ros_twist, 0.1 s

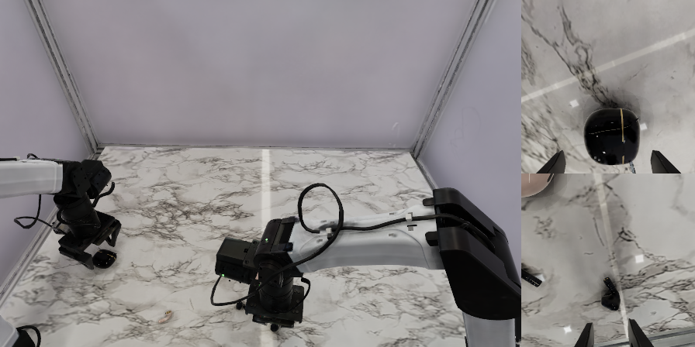R 118 -43 44, -1 -2 -100, -16 -99 2, 29. L 272 364 42, -2 0 -100, 93 -37 -2, 68. Camera -158 -6 673, 75 -1 -66, 0 -100 2

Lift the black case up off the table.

right_twist: {linear: {x: 0.000, y: 0.000, z: 0.000}, angular: {x: 0.00, y: 0.00, z: 0.00}}
right_gripper: {position: 0.028}
left_twist: {linear: {x: 0.002, y: -0.001, z: -0.032}, angular: {x: 0.00, y: -0.02, z: 0.01}}
left_gripper: {position: 0.069}
